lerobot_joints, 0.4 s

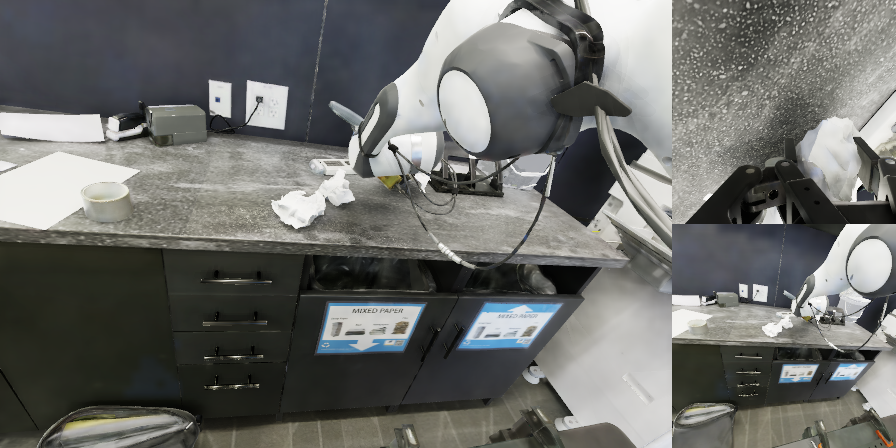R joints 30 57 -36 -87 22 169 54, 841 -25 71, 56 -26 -78, 74 58 34, 45. Camera 34 353 432, 80 -25 -54, -18 -97 18
{"j1.pos": 30.2, "j2.pos": 56.9, "j3.pos": -36.3, "j4.pos": -86.6, "j5.pos": 22.4, "j6.pos": 168.7, "j7.pos": 54.0, "grip.pos": 51}

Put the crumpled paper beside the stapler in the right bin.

{"j1.pos": 26.1, "j2.pos": 40.7, "j3.pos": -31.8, "j4.pos": -102.6, "j5.pos": 19.7, "j6.pos": 164.5, "j7.pos": 35.9, "grip.pos": 6}
